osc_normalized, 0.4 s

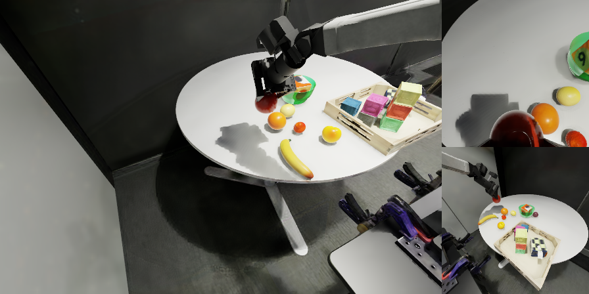R 529 167 175, 69 -8 -72, -18 -98 -6, 65. Camera 37 514 559, 67 -23 -71, -40 -91 -8

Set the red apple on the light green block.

[-0.300, -0.632, 0.141, -0.052, 0.002, 0.034, 0.34]
